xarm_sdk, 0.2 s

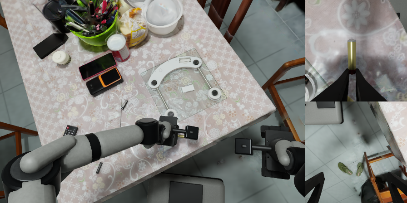R 310 -189 151, 2 -2 -100, 100 -2 2, 89. L 357 90 15, -1 -26 -97, -100 5 0, 9. Camera 240 70 809, 29 14 -95, 11 -99 -11
right.set_servo_cartesian([310.4, -189.1, 150.5, 179.0, 1.0, 88.8])
right.set_gripper_position(843)
left.set_servo_cartesian([357.1, 89.6, 14.6, 180.0, -15.0, -92.9])
left.set_gripper_position(87)

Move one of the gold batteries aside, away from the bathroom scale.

right.set_gripper_position(841)
left.set_servo_cartesian([357.1, 89.4, 14.6, 180.0, -15.1, -93.0])
left.set_gripper_position(0)
